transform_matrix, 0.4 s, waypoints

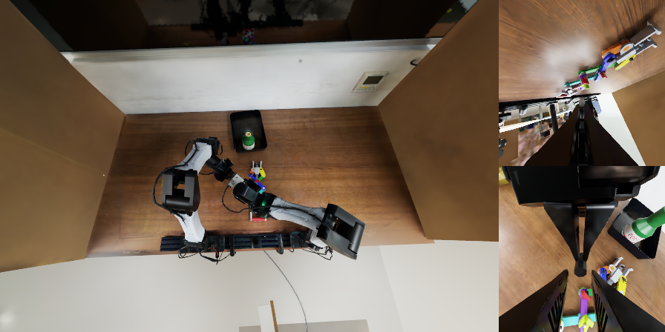R 254 69 110, 66 35 -67, 66 -70 27, 32. L 282 91 104, -36 -61 -71, 65 -70 28, 7. Camera 28 26 910, 37 0 -93, -4 -100 -1
right matrix: 0.374 0.656 0.656 0.254 0.616 -0.704 0.353 0.069 0.693 0.272 -0.668 0.110; gripper: 0.032
left matrix: 0.671 0.651 -0.356 0.282 0.358 -0.704 -0.613 0.091 -0.649 0.283 -0.706 0.104; gripper: 0.007

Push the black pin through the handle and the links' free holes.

right matrix: 0.365 0.654 0.662 0.257 0.605 -0.707 0.365 0.074 0.707 0.268 -0.654 0.118; gripper: 0.031
left matrix: 0.670 0.651 -0.356 0.282 0.358 -0.704 -0.613 0.091 -0.650 0.283 -0.706 0.104; gripper: 0.000
